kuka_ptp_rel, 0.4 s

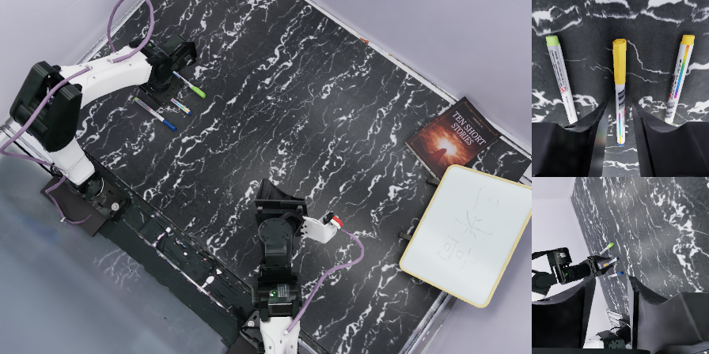R joints 42 62 42 -14 11 84, 260 -64 199, 74 41 -54, -33 -47 -82, 39. L joints -1 104 64 -51 -20 -94, 305 321 21, -1 34 -94, 100 3 0, 28. Camera 159 -132 1101, 13 11 -99, 64 -77 0

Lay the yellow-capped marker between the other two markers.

R: GRIP(39.6)
L: PTP_REL {A1 -0.21, A2 -2.34, A3 3.36, A4 -5.53, A5 0.31, A6 -0.21}
L: GRIP(29.7)
